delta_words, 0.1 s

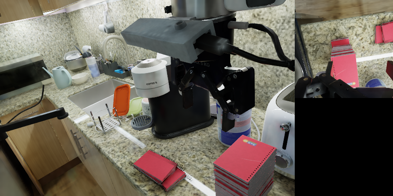R 64 198 292, -5 100 4, -51 -6 86, 88. Camera 498, -9 43 90, 98 20 0

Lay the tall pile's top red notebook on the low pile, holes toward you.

R right 30 down 1 away 6 tipnear 1 ccw 2 tipright 2
